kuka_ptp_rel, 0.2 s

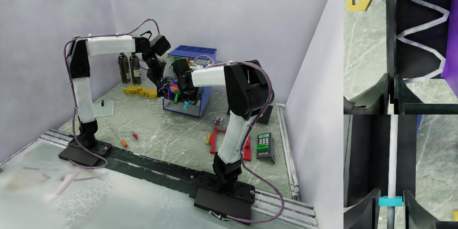R joints 48 85 61 -21 38 33, 318 -83 175, 83 0 -55, -1 -100 -1, 18. L joints -38 97 92 -55 -21 -30, 340 102 210, 59 -1 -81, -3 -100 -1, 4. Camera -447 -266 627, 77 29 -58, 35 -94 0

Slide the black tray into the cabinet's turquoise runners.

R: PTP_REL {A1 -0.62, A2 0.78, A3 0.70, A4 0.41, A5 -0.48, A6 -0.56}
R: GRIP(0.0)
L: PTP_REL {A1 0.27, A2 0.66, A3 0.70, A4 0.07, A5 0.16, A6 0.25}
L: GRIP(0.0)
